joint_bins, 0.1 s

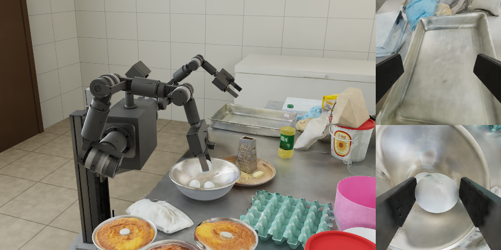R joints 69 92 85 74 4 69 -3, 474 -298 147, 27 0 -96, -2 -100 0, 50. L joints -97 -2 58 -111 -85 79 -9, 526 614 193, 78 -2 -62, -14 -98 -15, 86. Torso joints 377. Base. Head 0 44. Camera 660 -1646 806, -18 92 -34, 98 19 0

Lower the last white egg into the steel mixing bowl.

128 128 128 132 128 123 128 140 128 128 128 128 128 128 128 255 128 128 128 128 128 128
